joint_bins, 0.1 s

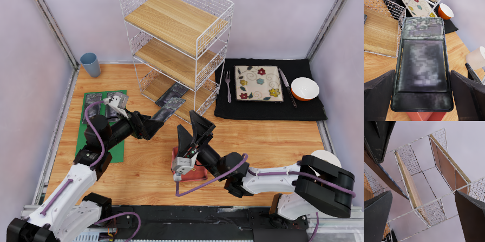R joints 66 81 26 75 17 -79, 231 13 293, 62 71 33, 1 -42 91, 87. L joints -17 50 29 15 28 -29, 272 120 242, 70 -71 -10, -56 -63 53, 75. Camera -162 5 971, 51 2 -86, 1 -100 -2

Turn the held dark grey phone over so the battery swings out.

129 119 130 109 130 143 255 127 130 121 138 128 165 101
